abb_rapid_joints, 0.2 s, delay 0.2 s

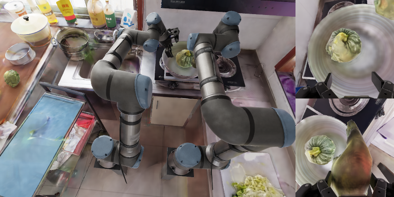R joints -87 -91 -91 -77 95 60, 555 -304 342, 18 9 -98, -82 -54 -20, 79. L joints -98 -111 -82 -60 65 77, 661 -123 285, 20 -46 -86, -98 -7 -19, 87. Camera -188 -9 1055, 51 2 -86, 8 -100 2
T_ROB_R: MoveAbsJ [-87.1,-91.4,-91.2,-76.7,94.7,59.7], vmax, fine, tool0;
T_ROB_R: g_MoveTo 78.6;
T_ROB_L: MoveAbsJ [-97.6,-111.1,-81.8,-60.1,64.7,76.6], vmax, fine, tool0;
T_ROB_L: g_MoveTo 86.8;

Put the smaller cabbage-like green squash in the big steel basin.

T_ROB_R: MoveAbsJ [-83.5,-90.2,-92.7,-73.1,94.9,71.7], vmax, fine, tool0;
T_ROB_R: g_MoveTo 38.7;
T_ROB_L: g_MoveTo 87.3;
